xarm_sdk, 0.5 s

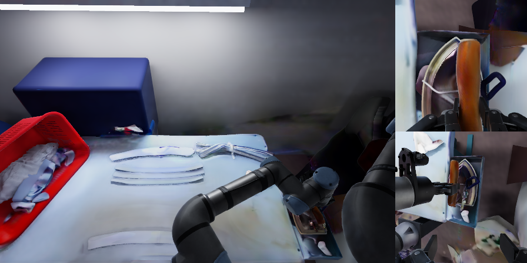R 254 -742 316, -3 35 -94, 8 -93 -35, 88. L 309 -613 93, 8 -30 -95, 0 -95 30, 32. Camera -86 -64 998, 69 -3 -72, -3 -100 2
right.set_servo_cartesian([253.7, -742.1, 315.8, -159.7, 0.1, 5.2])
right.set_gripper_position(850)
left.set_servo_cartesian([309.4, -613.3, 93.3, 162.3, -4.4, 1.6])
left.set_gripper_position(315)

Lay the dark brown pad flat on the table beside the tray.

right.set_servo_cartesian([253.7, -742.3, 315.9, -159.6, 0.0, 5.2])
left.set_servo_cartesian([309.4, -602.1, 141.8, 162.3, -4.4, 1.6])
left.set_gripper_position(3)
